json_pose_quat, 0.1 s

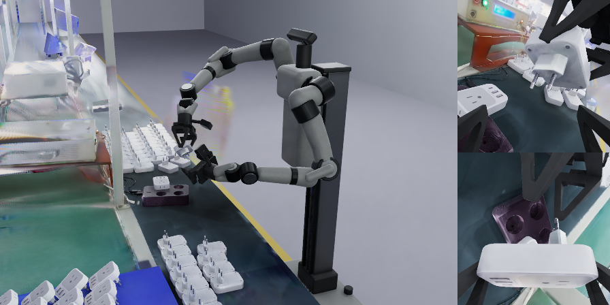R 465 -44 185, 20 55 -81, 47 68 57, 82. L 457 25 144, 47 -88 2, -82 -42 37, 83. Camera 921 1695 819, -32 -88 -34, -94 35 0
{"right": {"position": [0.465, -0.044, 0.185], "rotation": [0.022, 0.262, 0.915, 0.306], "gripper": 0.082}, "left": {"position": [0.457, 0.025, 0.144], "rotation": [0.479, 0.656, -0.240, 0.532], "gripper": 0.083}}

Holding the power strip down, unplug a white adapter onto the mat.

{"right": {"position": [0.463, -0.054, 0.199], "rotation": [-0.024, 0.292, 0.883, 0.367], "gripper": 0.041}, "left": {"position": [0.435, 0.010, 0.160], "rotation": [0.518, 0.640, -0.161, 0.545], "gripper": 0.084}}
